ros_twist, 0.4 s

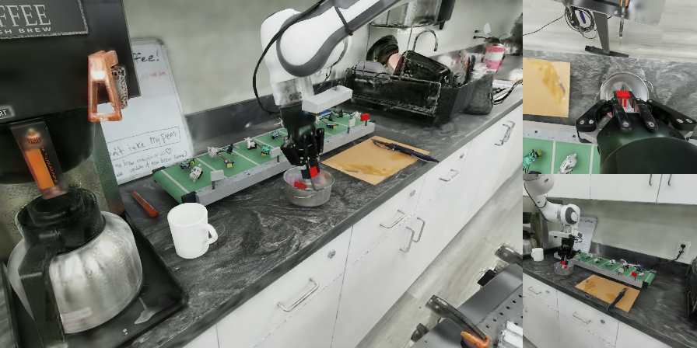R 528 199 72, -30 -11 -95, -26 96 -3, 31. Camera 46 625 425, 75 -45 -49, -52 -86 -1

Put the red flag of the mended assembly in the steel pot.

twist: {linear: {x: 0.002, y: 0.001, z: 0.000}, angular: {x: 0.01, y: -0.01, z: -0.01}}
gripper: {position: 0.000}
